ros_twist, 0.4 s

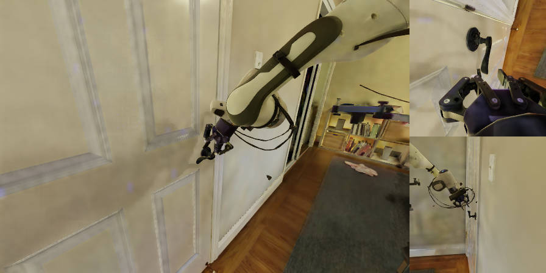R 775 65 177, 50 12 -86, -86 3 -50, 44. Camera 395 497 450, 64 -69 -34, -73 -69 1

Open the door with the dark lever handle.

twist: {linear: {x: 0.056, y: 0.004, z: -0.078}, angular: {x: 0.00, y: 0.00, z: 0.00}}
gripper: {position: 0.044}
